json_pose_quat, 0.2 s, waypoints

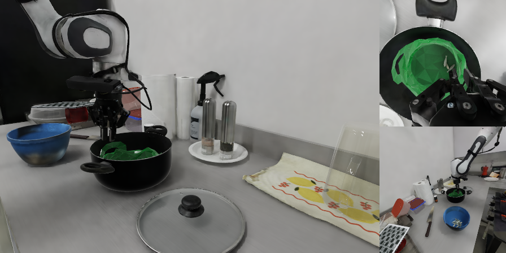R 535 44 133, -11 -1 -99, -52 86 5, 21. Camera 239 -596 368, 68 68 -29, 71 -70 2
{"arm": {"position": [0.535, 0.044, 0.133], "rotation": [0.054, 0.269, -0.962, -0.009], "gripper": 0.021}}

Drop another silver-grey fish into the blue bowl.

{"arm": {"position": [0.547, 0.033, 0.115], "rotation": [0.053, 0.279, -0.959, -0.011], "gripper": 0.020}}
